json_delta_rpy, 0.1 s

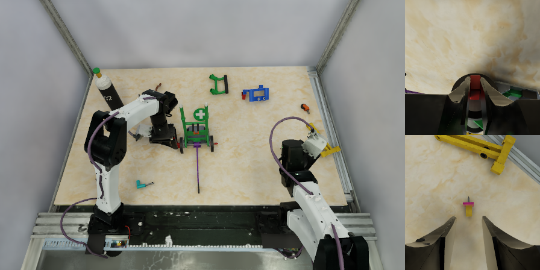R 231 -388 76, 62 -61 -50, -70 -71 0, 35. L 305 110 39, -24 -2 -97, 97 6 -24, 14. Camera -158 -46 946, 49 4 -87, 1 -100 -4

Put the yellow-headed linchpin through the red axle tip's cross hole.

{"right": {"position": {"x": 1.5, "y": -1.3, "z": -9.0}, "rotation": {"roll": -0.2, "pitch": 0.0, "yaw": 0.2}, "grip": 0.38}, "left": {"grip": 0.00}}
